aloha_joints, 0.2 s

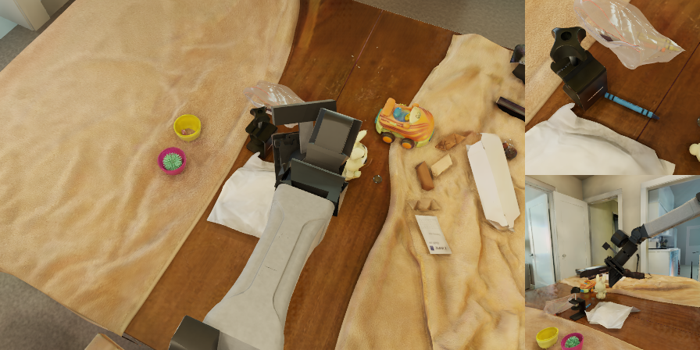R joints 9 108 86 -29 -22 -24, 457 119 122, 52 46 -72, 65 -76 -1, 39. Camera 142 -6 752, 40 25 -88, 53 -85 0
[0.156, 1.881, 1.505, -0.511, -0.380, -0.415, 0.52]

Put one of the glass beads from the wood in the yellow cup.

[0.079, 1.885, 1.467, -0.472, -0.467, -0.492, 0.48]
